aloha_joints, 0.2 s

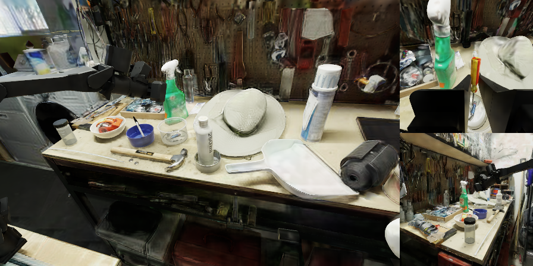R joints -31 110 100 -19 -5 -10, 496 -284 189, 79 -38 -48, -38 -92 11, 9. Camera -101 -617 452, 79 26 -56, 27 -96 -8
[-0.546, 1.919, 1.748, -0.327, -0.085, -0.168, 0.10]

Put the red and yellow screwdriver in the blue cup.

[-0.508, 1.962, 1.815, -0.502, -0.119, -0.389, 0.00]
